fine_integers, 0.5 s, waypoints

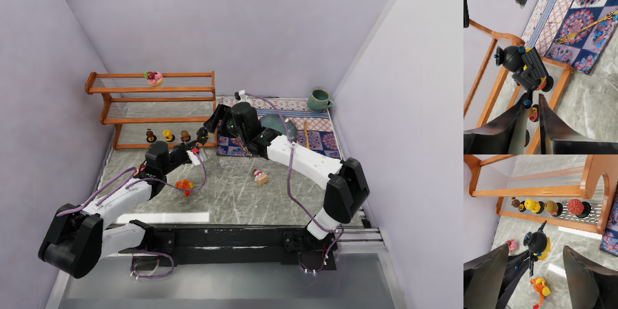R 371 51 254, 74 56 -36, 25 -74 -62, 68. L 334 129 183, 70 -68 -20, -59 -40 -70, 14. Camera -122 8 859, 52 -2 -86, -2 -100 2
37115,5083,25412,-21276,931,-11229,6787,33392,12912,18260,-17173,17103,-19785,1439

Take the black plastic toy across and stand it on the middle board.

37800,9615,20759,-21077,376,-11215,6776,33459,12753,18664,-16709,17155,-20299,0
